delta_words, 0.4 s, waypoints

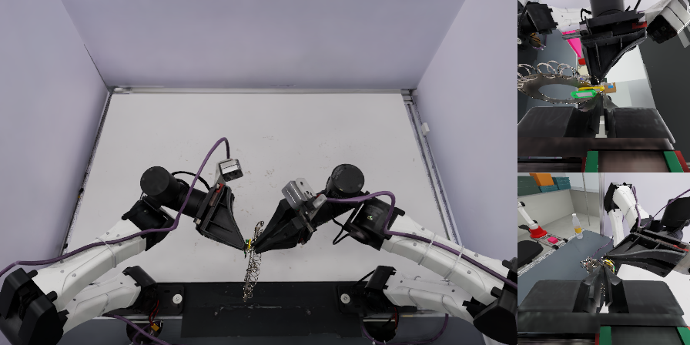R 3 619 213, -88 0 -47, -47 -2 88, 2. L -35 614 220, 91 -5 -40, -9 -99 -9, 3. Camera 946, 0 86 52, 100 0 0

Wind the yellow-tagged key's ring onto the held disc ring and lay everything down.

R right 3 down 1 near 5 ccw 6 tipright 1 close 2 L right 6 near 8 cw 5 tipleft 1 close 3
